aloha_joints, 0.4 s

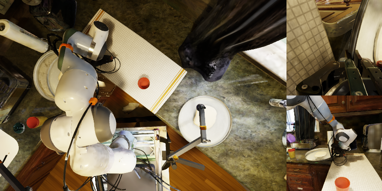R joints 5 26 8 -107 36 112 -45, 515 248 49, -38 53 -75, -44 61 66, 7. Camera 331 -191 900, 0 7 -100, 6 -100 -7
[0.084, 0.460, 0.131, -1.875, 0.627, 1.952, -0.778, 0.09]

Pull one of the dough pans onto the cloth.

[0.077, 0.431, 0.125, -1.851, 0.610, 1.893, -0.756, 0.00]
